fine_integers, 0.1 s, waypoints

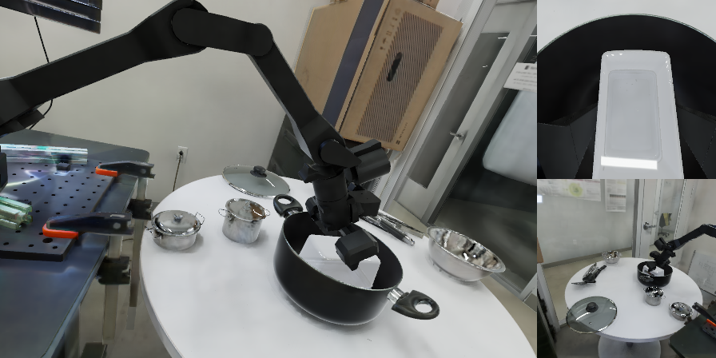R 583 -91 91, 52 -8 -85, -15 -99 1, 77. Camera 172 -444 391, 46 81 -36, 88 -38 27
58286,-9107,9096,29669,-2139,8477,7658

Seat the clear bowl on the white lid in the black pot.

58272,-9143,8546,29655,-2253,8488,6998
